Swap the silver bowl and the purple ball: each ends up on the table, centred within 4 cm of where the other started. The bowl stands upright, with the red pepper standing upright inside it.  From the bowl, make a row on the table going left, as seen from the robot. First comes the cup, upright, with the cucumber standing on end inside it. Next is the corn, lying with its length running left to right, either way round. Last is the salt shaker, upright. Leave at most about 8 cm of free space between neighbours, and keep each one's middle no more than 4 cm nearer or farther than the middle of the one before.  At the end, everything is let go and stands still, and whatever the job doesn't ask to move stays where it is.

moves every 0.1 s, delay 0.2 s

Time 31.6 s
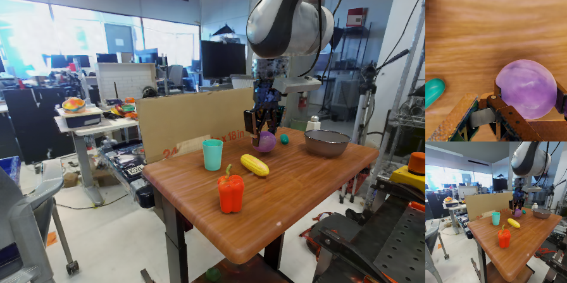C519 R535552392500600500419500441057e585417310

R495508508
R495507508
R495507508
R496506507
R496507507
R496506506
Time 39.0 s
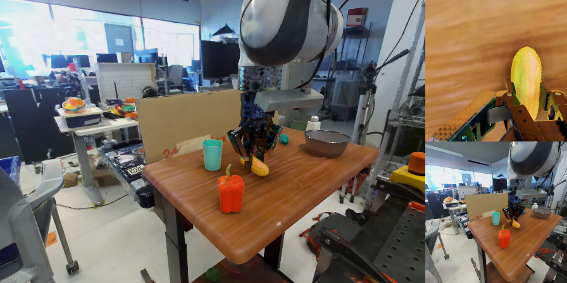C519 R523556364501600499412501453029e582412299

R500499499500500500470
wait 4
R501486499500502500490
R502473499500505500490
R505464498500517500490
R511460495499529499490
R516465493499540498490
R518473490499547498490
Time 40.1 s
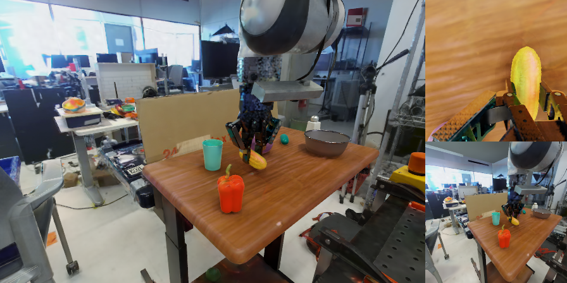C519 R523549365499600500407499463029e584409297

R519483488499551498490
R519490488499552498490
R519497488499553498490
R518501489499554498490
R517506490500552498490
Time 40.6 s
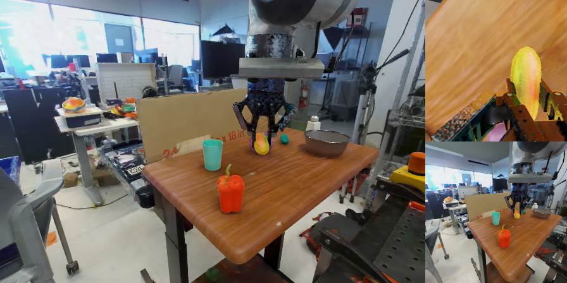C519 R528542364499600500403499522029e588405293

R516511491500550498490
R513517493501542499490
R511523495501536499490
R508527498501525499490
R505529501501517498490
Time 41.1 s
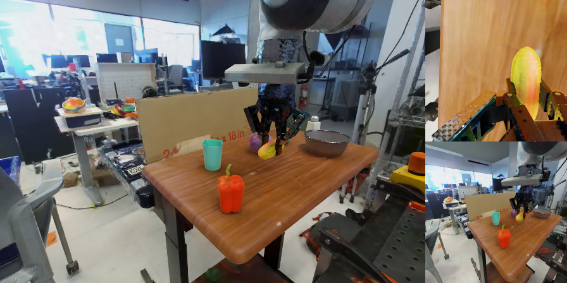C519 R533546360500600498430501572029e587404291

R503525503502510498490
R501521503502506498490
R499516503502504499490
R498513503501503499490
R497509502
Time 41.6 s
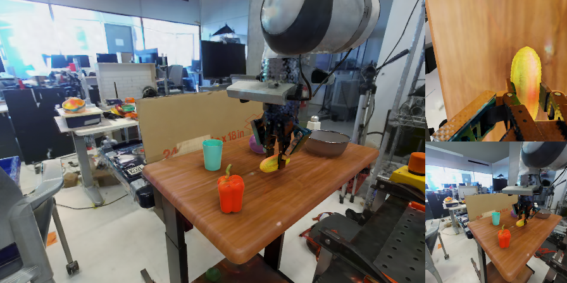C519 R535553360501600498440502580029e584407292

R497507502
R496505503
R496505503
R496505504
R496505504
R497504503
R497503502
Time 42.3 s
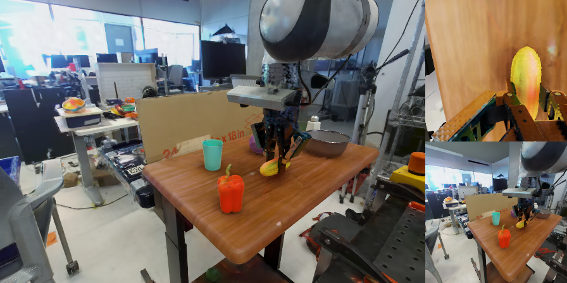C519 R535555360501600498441502580029e583408293

R499502502
R500500501
hold
R502500501
R502500501
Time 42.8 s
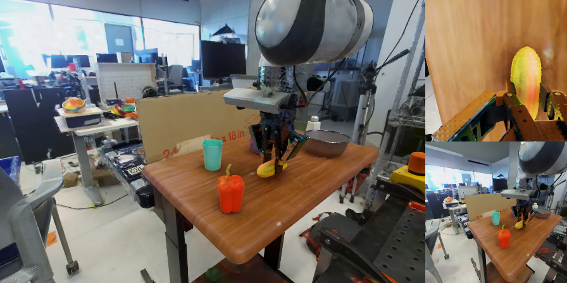C519 R534556360501600499441501581029e581409293

R502500500
hold
hold
hold
hold
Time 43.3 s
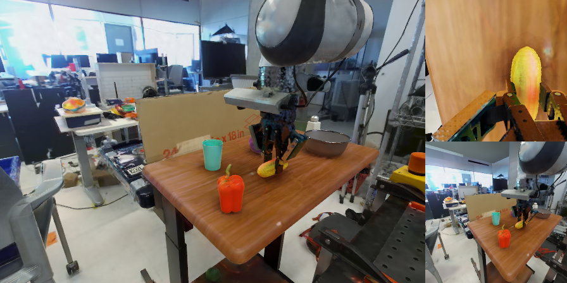C519 R534556361501600499442501581029e581409293

R501499499500500500530
R501498499500500500530
R500484498500499500530
R499469498500498500523
R492454489500491500534
R486442480499484500524
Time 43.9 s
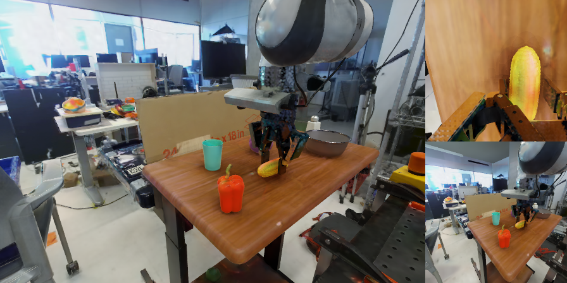C519 R534555361501600500441501581055e583407292

R479442469498476500517
R475447461498470500508
R474459457498465500500
R474469455498462500500
R474478454499460499500
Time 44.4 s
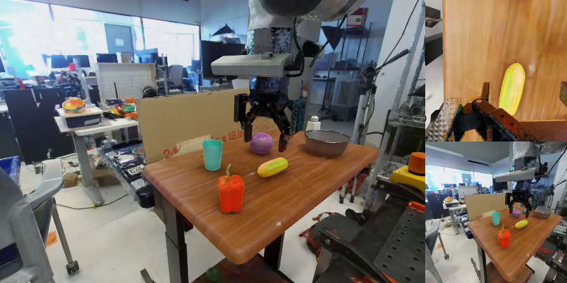C519 R524538353500600500422500562080e589402286

R475483455499459499500
R475488457499460499500
R475491459499460499500
R479495466500465499500
R482498472500470499500
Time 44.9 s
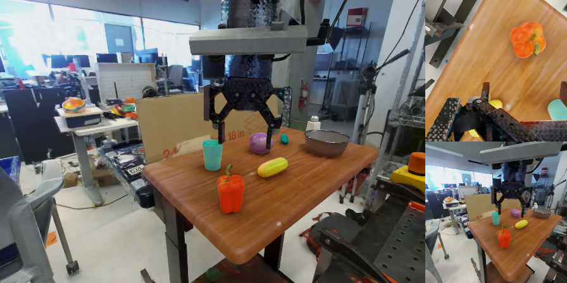C519 R511534336500600499402500520080e590400281

R490498484500480499500
R496498495500487499500
R500497502501493498500
R501497504501495498500
R501497504501496499500
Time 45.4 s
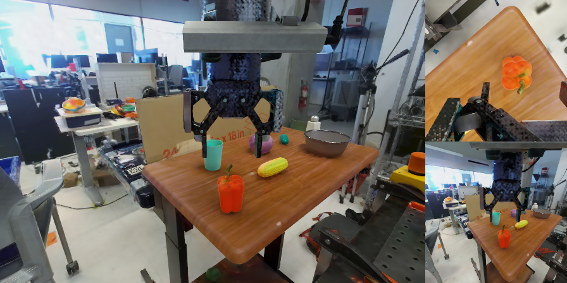C519 R507535328500600499400500497080e590400280

R501497504501497499500
R501497503
R501497502
R501498501
hold
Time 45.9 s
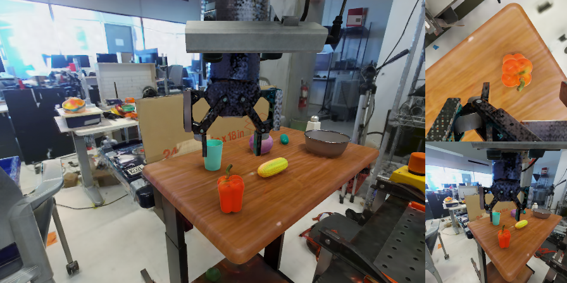C519 R507534329500600500400500494080e590400280

hold
hold
hold
R501518499500502500500
R501537498500504500500
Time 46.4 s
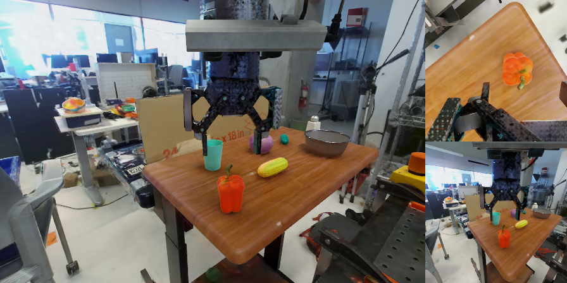C519 R507534329501600500400501494080e588401281

R501549498500504500500
R499555499500504501500
R498541499500504502500
R496525500500503502500
R495510501500503503500
R494501501500502503500
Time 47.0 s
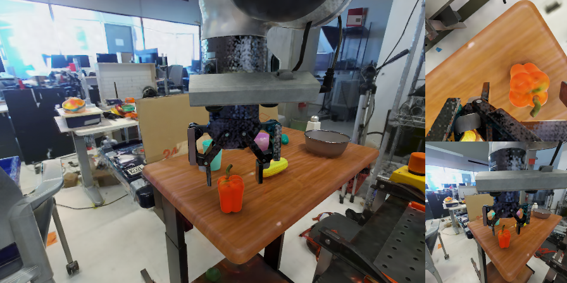C519 R509549328504600499400504495080e582405283

R493499501500502503500
R494500501500502503500
R496501500500502503460
R498501500500501502460
R500502500500500501460
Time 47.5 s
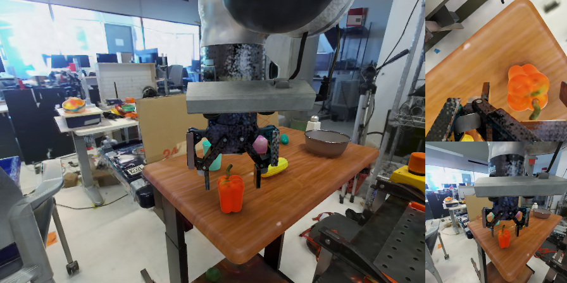C519 R507549329502600499400502497077e581406283

R502502499500500500460
R502502499500500500460
R502502499500500500460
R502502499500500500460
R502502499500500500460
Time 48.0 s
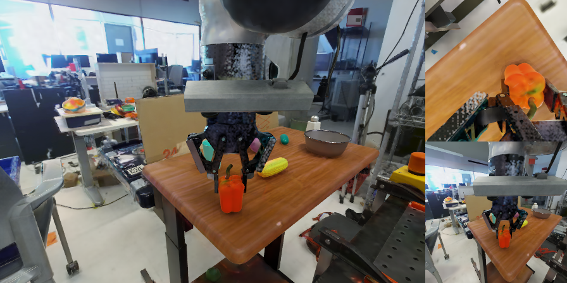C519 R506549329501600499400501497041e581406283

R502502499500500500460
R502502499
R502502499
R502502499
R502502499
R506488503
R510475506500499500490
R528463521500497500490
R545453535500495499490
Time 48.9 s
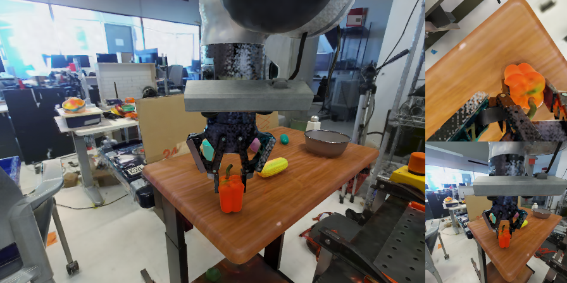C519 R506549330500600499400500497041e583405284

R564452547500494498490
R575455553500493498490
R580462554500492498490
R580469552500492498490
R579475551499492498490
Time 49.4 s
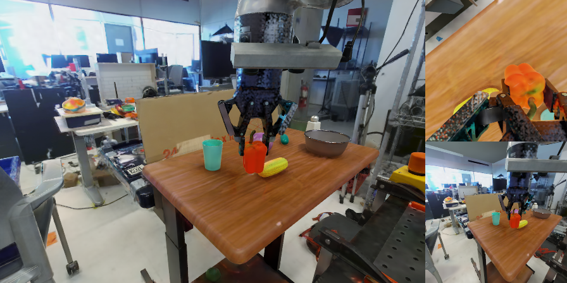C519 R524536348499600500400499491041e594400285

R577479551499492498490
R576484552499491497490
R576487553499491497490
R574493553499491497490
R572496555499491498490
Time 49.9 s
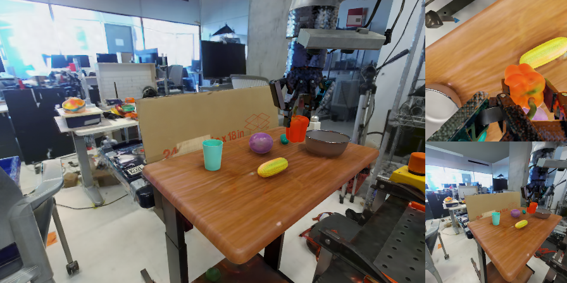C519 R552531371499600500402499482041e604397289

R566507554499492498490
R560517552498493498490
R542532540498495498490
R527543530498496497490
R511544520499497498490
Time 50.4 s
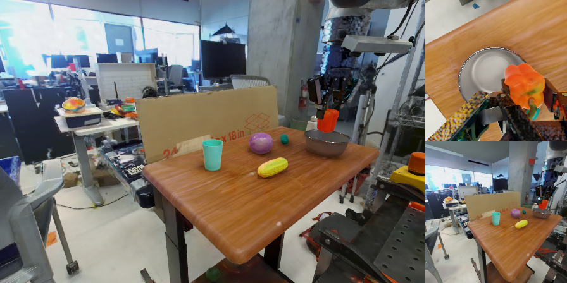C519 R578533389499600500404499474041e605400296

R502540513
R497528510
R496517509
R497509508
R497505508
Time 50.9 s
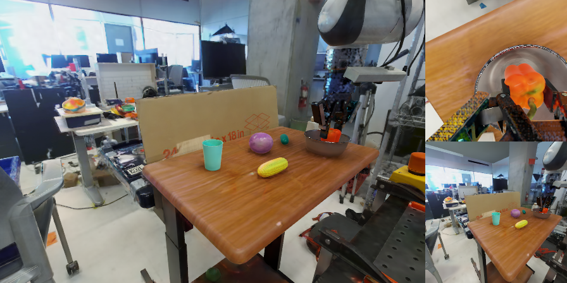C519 R581548392501600499404500471041e600405305

R498502507
R498502506
R499502506
R499502506
R499502506
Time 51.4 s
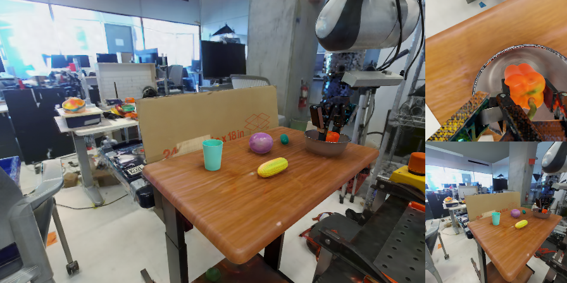C519 R581549393500600499404500471041e599407306

R499502505
R499502504
R499502502
R500502501
R500502500
R501502499
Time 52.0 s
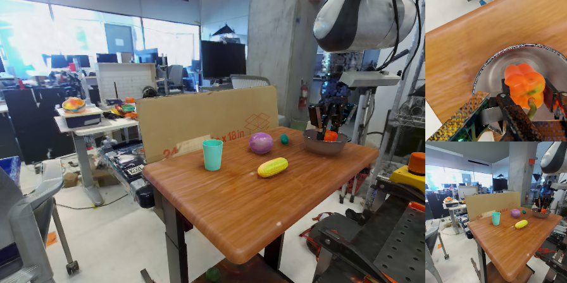C519 R580549394500600500404500471041e599407306

R501502499
R501502499
R501500499499500499517
R501497499499500499517
R501481502499500499517
R501465504499500499512
R505451524499498499500
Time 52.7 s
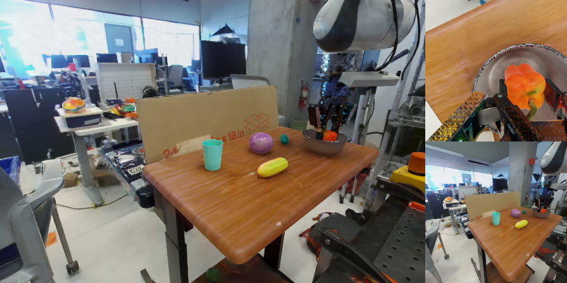C519 R580549395500600500404500471055e599407307

R511443542499496499500
R516450561499493499514
R521462574499491499514
R521483571498492498512
R516501564498493497500
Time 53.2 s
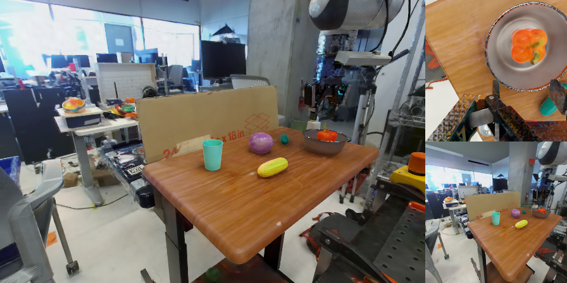C519 R582534410499600501406499465070e600409309

R507509542497495498500
R500507524498497498500
R497500510
R496493503
R497488500
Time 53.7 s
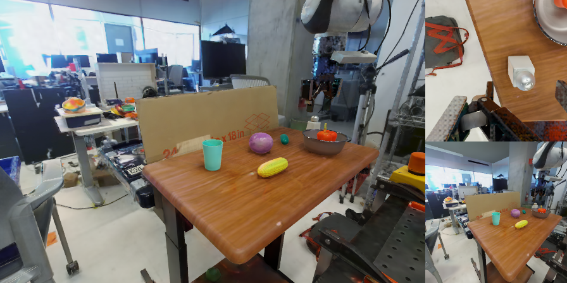C519 R586537427501600501408501460072e599417319

R499487498
R500489498
R502492497
R503495497
R504496497
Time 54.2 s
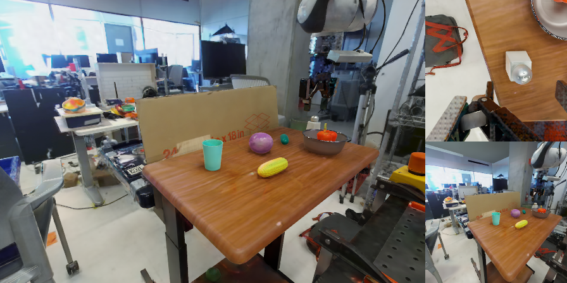C519 R585535427501600500409501459072e599418320

R503498497
R502500497
R501501497
R501501497
R500501498
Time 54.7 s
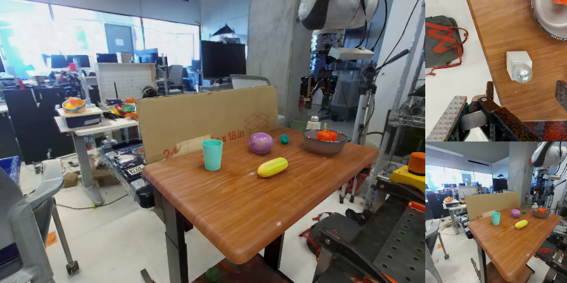C519 R586534427501600499408500460072e599417320

hold
hold
hold
hold
hold
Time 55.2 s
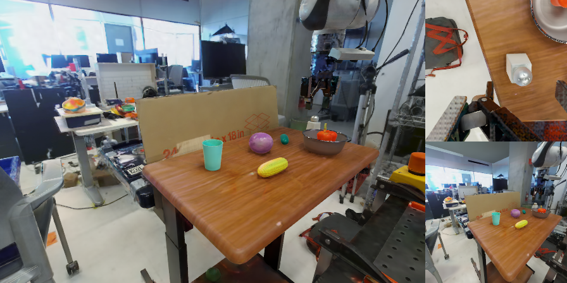C519 R586534426501600499409500459072e599417319

hold
hold
hold
R500518500500502500500
R498536499500504500500
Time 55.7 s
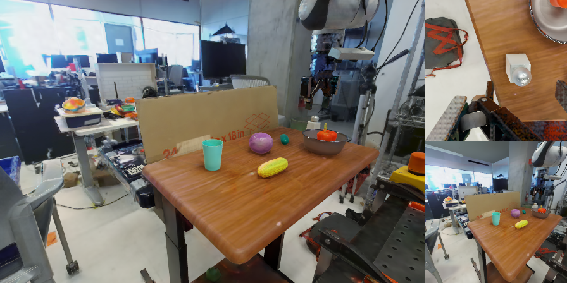C519 R586534426501600499409501460072e599417320

R498547499500503500500
R496553501
R495541503
R494526505
R494513506500501503500
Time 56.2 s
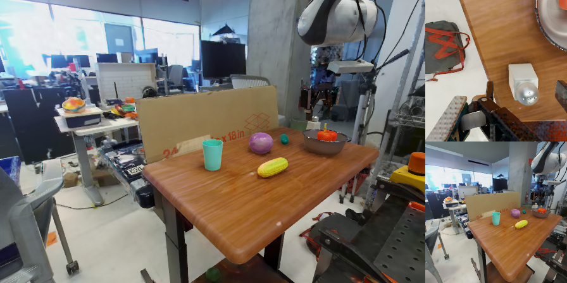C519 R587546424504600499408503462072e598420321

R494505507500501503500
R494504507500501503500
R494504507500501503500
R495504506500501503460
R497505505500500502460
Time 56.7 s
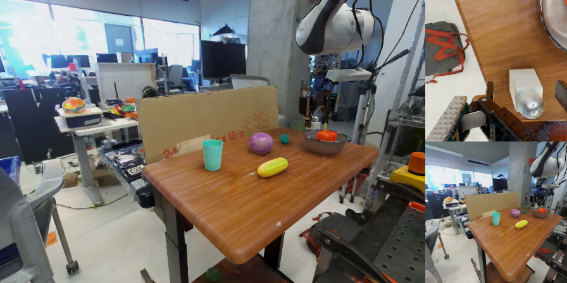C519 R586548424503600499407502462072e597422323

R499505504500500501460
R500504503500499501460
R500502502500499500460
R500500501500499500460
R500499500500499500469
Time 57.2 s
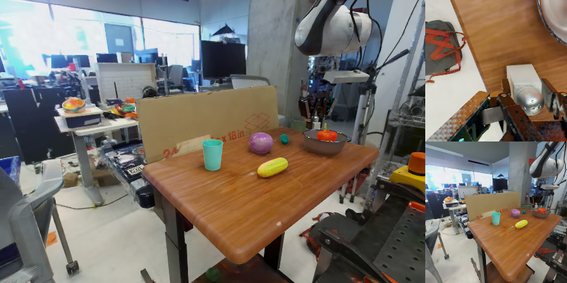C519 R585550426501600499407501463031e597423324

R500499499500499500469
R500499499500499500469
hold
hold
hold
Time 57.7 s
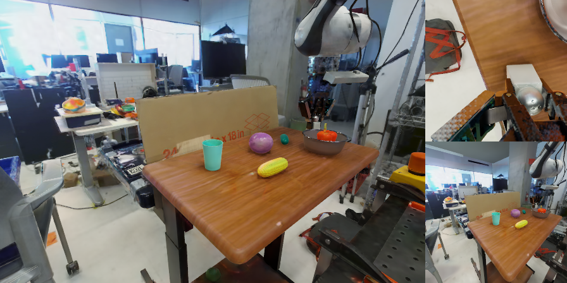C519 R585550426501600499407501462031e597423324

hold
R498483497
R496467495
R484450481500502500490
R473438465499503499490
R460441445498505498490
R452450429498507498490
R449464419498508498490
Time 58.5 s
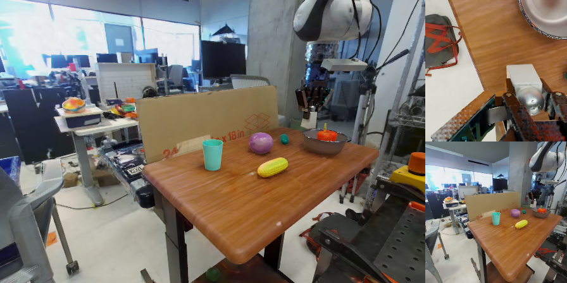C519 R577536424499600501407499463031e597417318

R450475414498508497490
R452485415498508497490
R453490417499509497490
R452496420500509498490
R451499422501509498490
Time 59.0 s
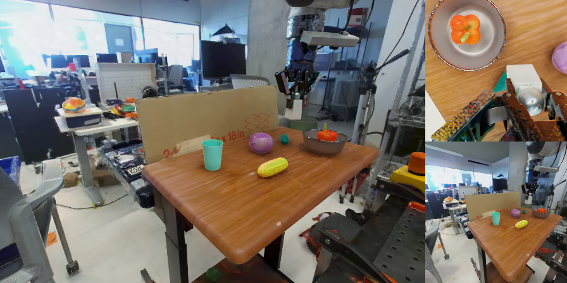C519 R553527397499600498405499470031e596406302

R450504423501508498490
R451507425501508498490
R451512427502508499490
R452516429502508499490
R455522433502508498490
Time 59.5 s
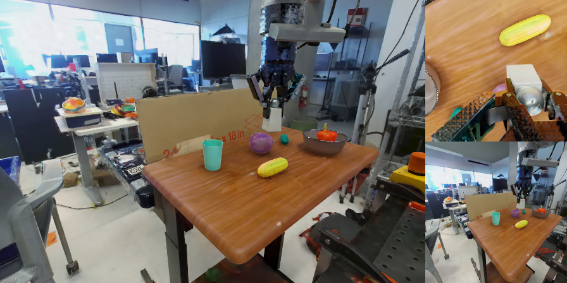C519 R530529370500600498402499478031e594402292

R458527437501508498490
R467533450502507498490
R474539462502506498490
R487539478502505498490
R495537489501504498490
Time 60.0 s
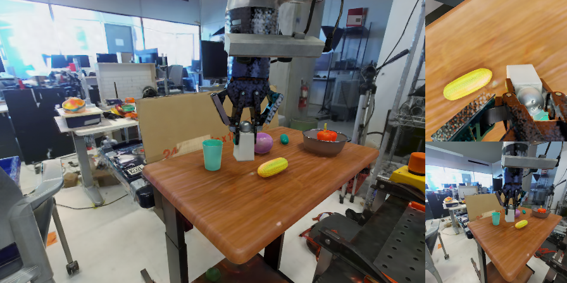C519 R513538347499600498401499485031e588403288

R501528496501503498490
R502520499
R501513498
R500510498
R499506498
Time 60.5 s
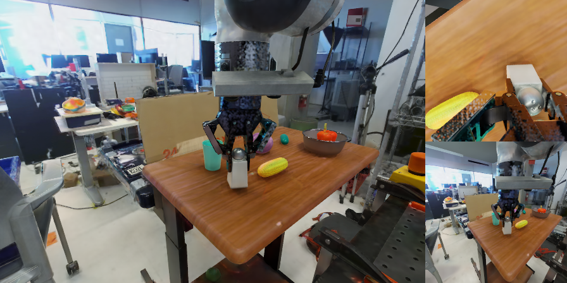C519 R512548345501600499401501486031e582407289

R499505498
R499503498
R499503498
R499503498
R499503498
R499502498
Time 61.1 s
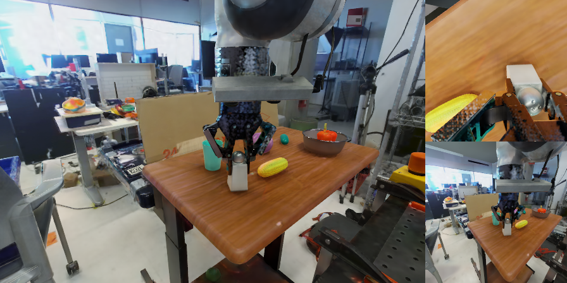C519 R512549345501600499401501486031e581407289

R500502498
hold
hold
hold
hold
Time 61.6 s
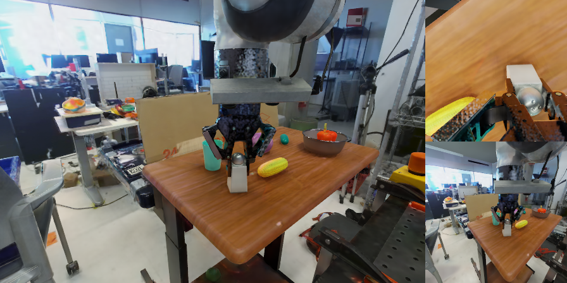C519 R511550344501600499401501488031e581408289

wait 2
R501500501500500500533
R501499501500500500533
R500485502500500500533
R499470504500500500526
R492458517500500500516
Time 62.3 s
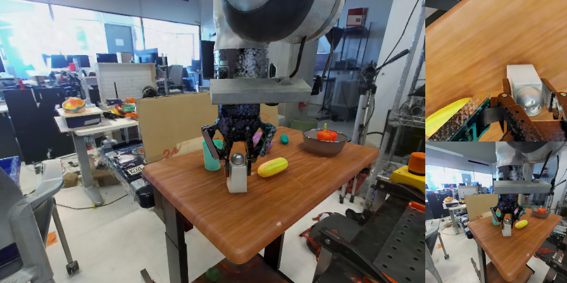C519 R511550344501600499401501488048e581407289

R487450528499500499507
R480457545499500499519
R475469559499500498519
R477489558499500498519
R478508554498499498514
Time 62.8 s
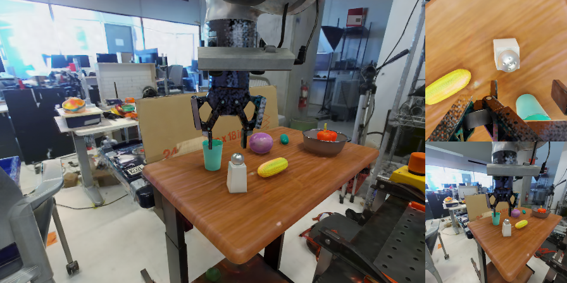C519 R504536355499600501400499490070e581408290

R485515536498499497505
R491514521498498498500
R495507509498498498500
R498499503497498499500
R500495502497498499500
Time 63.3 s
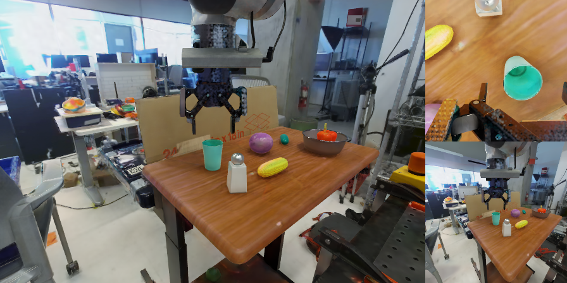C519 R499539368500600502400500492084e576414296

R501494501497498499500
R501496501
R501498500
hold
hold
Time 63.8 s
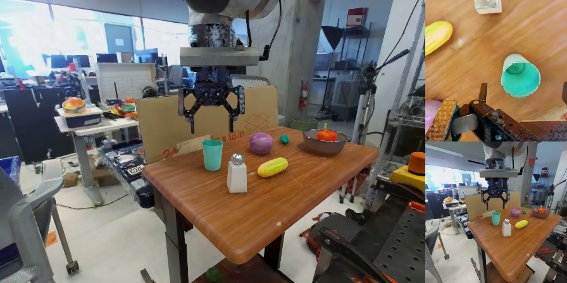C519 R499537368501600500401501490084e575415297

hold
hold
hold
hold
hold
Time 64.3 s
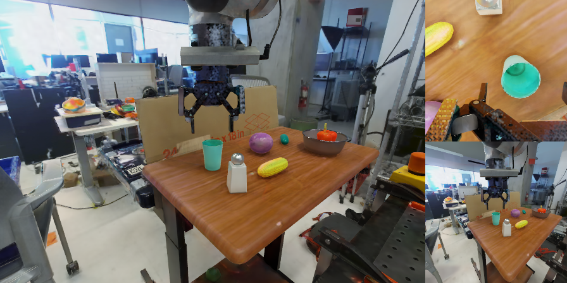C519 R499538368501600499401501490084e575416297

R501512501
R501524501
R500530501
R499533502
R497523503
R497513504
R496504504502500502500
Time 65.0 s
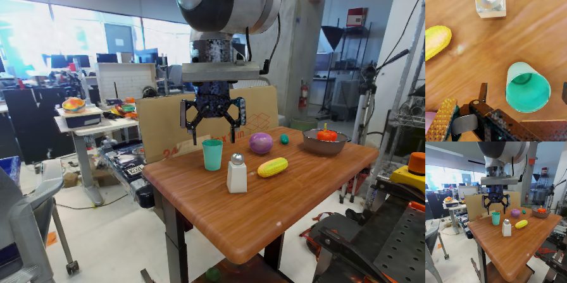C519 R500547367503600498401503490084e573418299

R495499504502500503500
R496498504502500503500
R496498503
R498499502501500501460
R500500500501500501460
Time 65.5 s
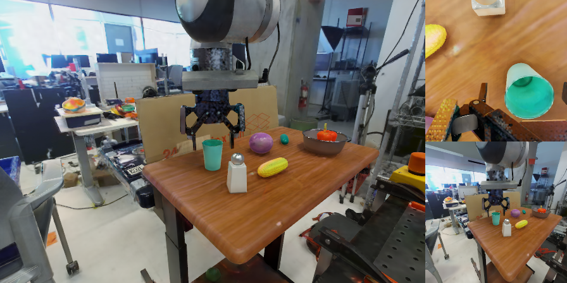C519 R499548368502600499401501490084e572419299

R500500499500500500460
R501500499500500500460
R502500499500500500460
R502500499500500500460
R502500499500500500460
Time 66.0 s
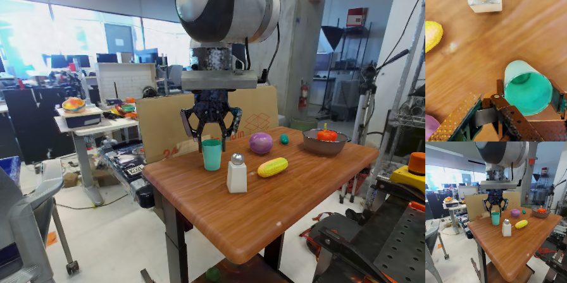C519 R498547368501600499401501490050e572419299

R502500499500500500460
R502500499500500500460
R502500499
R502500499
R502500499
